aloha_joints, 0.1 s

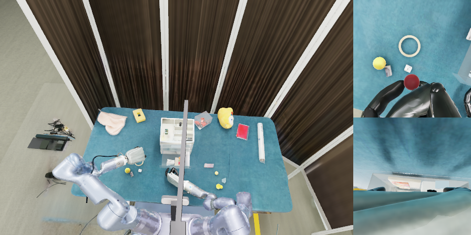R joints 29 -120 22 -65 -126 34 -97, 364 23 44, 81 -9 -58, 2 99 -12, 90, tips -11 82 131, -18 155 138, -23 80 86, -37 79 75, -49 78 59. L joints -45 -57 9 -92 106 58 31, 375 260 164, 13 4 -99, 37 -93 1, 17, tips 22 94 106, 44 114 131, 40 80 83, 47 80 63, 64 78 56. Camera -137 0 1352, 57 4 -82, 9 -100 2
[-0.780, -0.996, 0.153, -1.603, 1.854, 1.005, 0.547, 0.17, 0.022, 0.094, 0.106, 0.044, 0.114, 0.131, 0.040, 0.080, 0.083, 0.047, 0.080, 0.063, 0.064, 0.078, 0.056, 0.511, -2.093, 0.388, -1.136, -2.195, 0.589, -1.684, 0.85, -0.011, 0.082, 0.131, -0.018, 0.155, 0.138, -0.023, 0.080, 0.086, -0.037, 0.079, 0.075, -0.049, 0.078, 0.059]

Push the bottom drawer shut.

[-0.780, -0.996, 0.153, -1.603, 1.854, 1.005, 0.547, 0.07, 0.022, 0.094, 0.106, 0.044, 0.114, 0.131, 0.040, 0.080, 0.083, 0.047, 0.080, 0.063, 0.064, 0.078, 0.056, 0.616, -2.096, 0.413, -1.034, -2.192, 0.620, -1.587, 0.92, -0.011, 0.082, 0.131, -0.018, 0.154, 0.138, -0.023, 0.080, 0.086, -0.037, 0.079, 0.075, -0.049, 0.078, 0.059]
